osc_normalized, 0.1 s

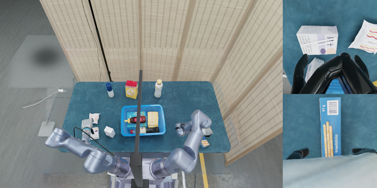R 307 -467 77, 24 9 -97, 33 -94 0, 86, tips -17 77 134, -25 149 142, -29 79 91, -40 82 72, -55 80 61. L 323 401 78, 10 -32 -94, 97 25 2, 94, tips 20 74 136, 32 154 138, 32 78 86, 43 81 68, 57 78 58. Camera -175 -21 1325, 56 3 -83, 3 -100 -1

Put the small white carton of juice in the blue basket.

[0.000, 0.000, 0.000, 0.000, 0.000, 0.000, -0.62, 0.000, 0.000, 0.000, 0.000, 0.000, 0.000, 0.000, 0.000, 0.000, 0.000, 0.000, 0.000, 0.000, 0.000, 0.000, -0.032, 0.019, -0.010, -0.001, 0.006, 0.001, -0.98, 0.000, 0.000, 0.000, 0.000, 0.000, 0.000, 0.000, 0.000, 0.000, 0.000, 0.000, 0.000, 0.000, 0.000, 0.000]
